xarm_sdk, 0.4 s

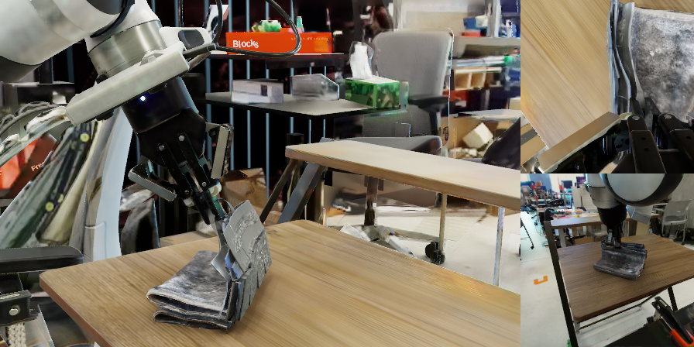R 563 149 103, 32 -32 -89, -67 59 -45, 9. Camera 213 -483 296, 54 82 -20, 83 -55 0
arm.set_servo_cartesian([563.3, 149.3, 102.7, -152.9, -1.7, -132.0])
arm.set_gripper_position(87)

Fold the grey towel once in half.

arm.set_servo_cartesian([550.5, 175.7, 79.7, -143.1, -0.4, -132.8])
arm.set_gripper_position(4)
